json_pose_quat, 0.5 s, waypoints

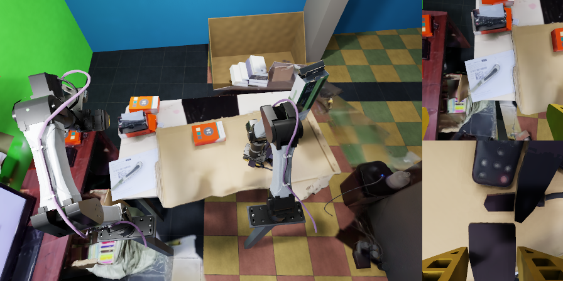R 282 -258 80, -3 -1 -100, -50 -87 2, 35. L 269 330 511, 48 3 -88, 2 -100 -2, 93. Camera -195 -36 1136, 50 -3 -86, -9 -100 -2
{"right": {"position": [0.282, -0.258, 0.080], "rotation": [0.008, 0.966, -0.259, -0.016], "gripper": 0.035}, "left": {"position": [0.269, 0.330, 0.511], "rotation": [0.012, -0.968, -0.008, -0.249], "gripper": 0.093}}

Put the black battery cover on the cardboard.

{"right": {"position": [0.277, -0.187, 0.066], "rotation": [0.001, 0.998, -0.061, 0.020], "gripper": 0.029}}
